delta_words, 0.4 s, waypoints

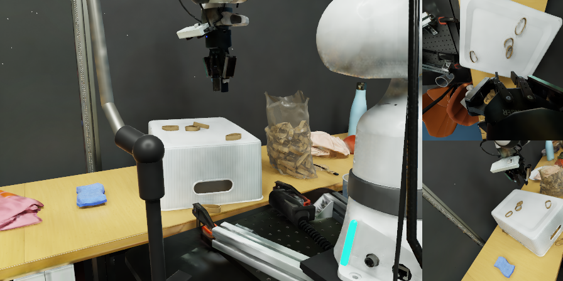R 27 90 987, 5 100 1, -51 2 86, 40. Camera 372, 0 25 97, 100 0 0

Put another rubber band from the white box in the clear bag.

R left 53 down 84 away 7 cw 6 tipleft 3
